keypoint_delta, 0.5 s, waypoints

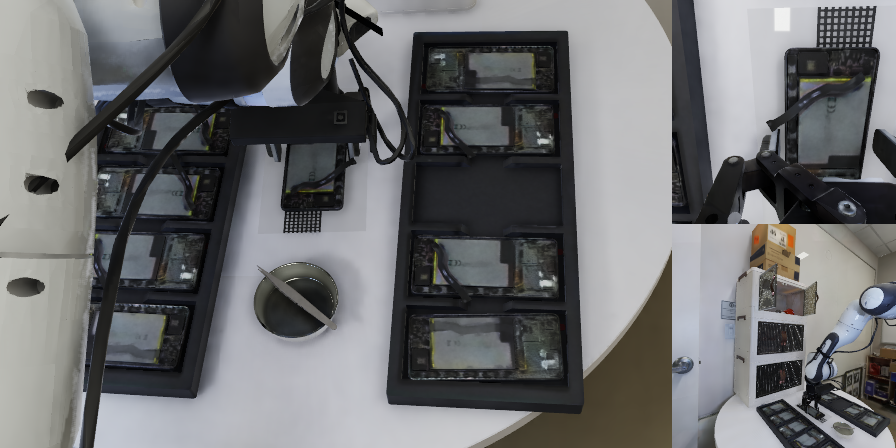R -124 857 653, 0 100 0, -100 0 6, 82. Camera 864, -10 83 54, 99 12 0

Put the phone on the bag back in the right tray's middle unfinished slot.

R500497500467500501534500497
